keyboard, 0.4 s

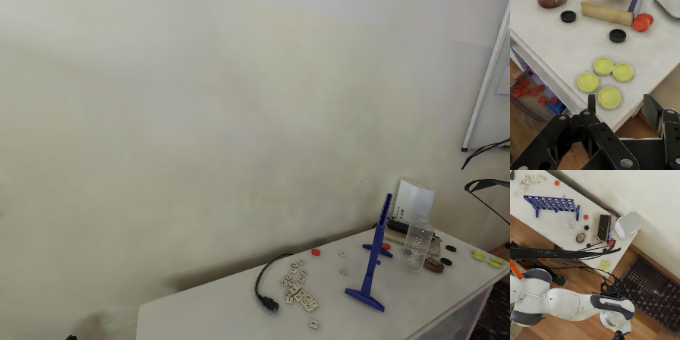R 931 488 606, -73 63 26, 32 -1 95, 55. Camera 539, 0 30 95, 100 -1 0

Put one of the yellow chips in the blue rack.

> d1 x1
